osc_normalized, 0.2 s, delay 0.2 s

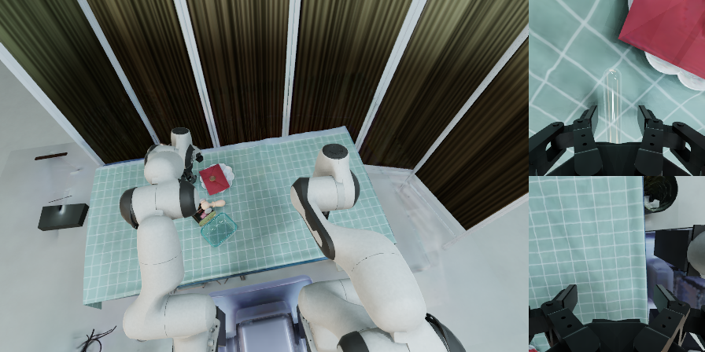R 319 -246 294, -3 0 -100, -100 0 3, 85. L 656 324 23, -16 15 -98, -70 -72 1, 46. Camera -114 -23 1216, 54 -3 -84, -9 -100 -1

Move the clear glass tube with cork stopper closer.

[0.000, 0.000, 0.000, 0.000, 0.000, 0.000, -1.00, -0.005, 0.000, 0.029, 0.000, 0.000, 0.000, -0.08]
